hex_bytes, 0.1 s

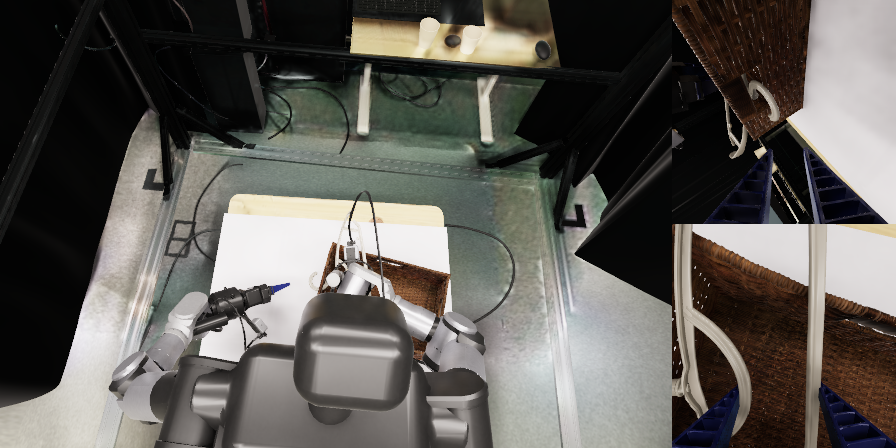R 95 1295 398, 9 90 43, 99 -14 9, 66. L -131 1288 371, 82 44 37, -52 84 15, 30. Camera 1400, 2 91 41, 100 -2 0

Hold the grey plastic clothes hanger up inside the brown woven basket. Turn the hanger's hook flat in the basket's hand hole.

800800800800800800C26800800800800800800A80
